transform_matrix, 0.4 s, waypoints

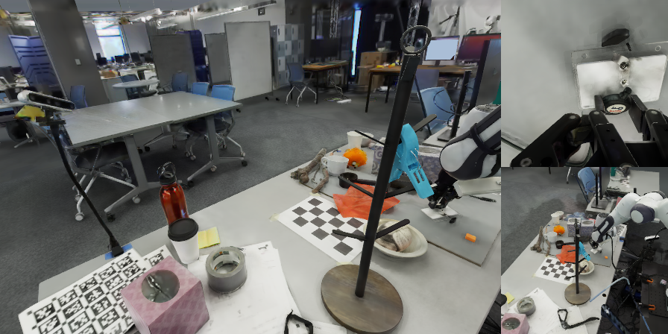R 583 -407 31, 16 -18 -97, 64 77 -3, 31. Camera 445 470 541, 71 -56 -44, -64 -76 -7
matrix: -0.749 0.642 0.165 0.583 0.618 0.766 -0.177 -0.407 -0.240 -0.030 -0.970 0.031; gripper: 0.031

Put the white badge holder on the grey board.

matrix: -0.744 0.648 0.164 0.582 0.624 0.761 -0.178 -0.407 -0.240 -0.030 -0.970 0.032; gripper: 0.056
